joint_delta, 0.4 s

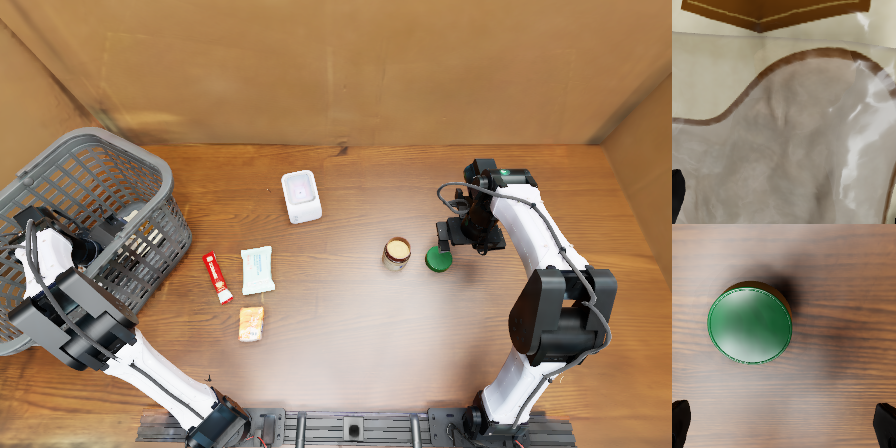R joints 0 114 94 -75 -1 -2, 368 -250 104, -4 0 -100, 1 -100 0, 92. L joints 47 131 108 -53 12 78, 367 596 54, 31 4 -95, -51 -83 -20, 96. Camera 31 38 858, 47 1 -88, 0 -100 -1

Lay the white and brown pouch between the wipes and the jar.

R497479507492500489501 L489446408614456494501
